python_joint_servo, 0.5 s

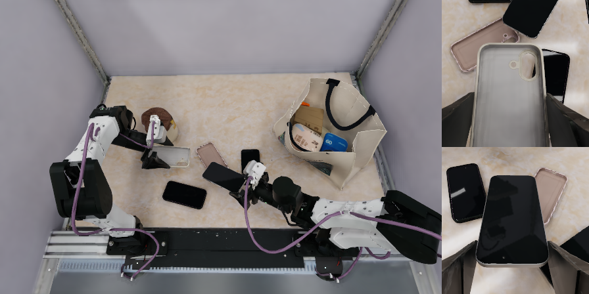R joints 60 64 11 41 3 -1, 171 -27 115, 52 82 -23, 85 -53 1, 72. L joints 4 90 68 -78 60 101, 253 198 164, -3 -87 -49, -100 3 1, 75. Camera -163 -5 955, 49 4 -87, 1 -100 -4
right.servo_j([1.045, 1.122, 0.188, 0.718, 0.044, -0.022])
right.gripper.move(0.072)
left.servo_j([0.078, 1.565, 1.180, -1.355, 1.044, 1.768])
left.gripper.move(0.075)

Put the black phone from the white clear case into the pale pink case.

right.servo_j([1.217, 1.467, 0.383, 0.765, 0.628, 0.175])
right.gripper.move(0.060)
left.servo_j([0.321, 1.300, 1.053, -1.095, 1.093, 1.321])
left.gripper.move(0.060)
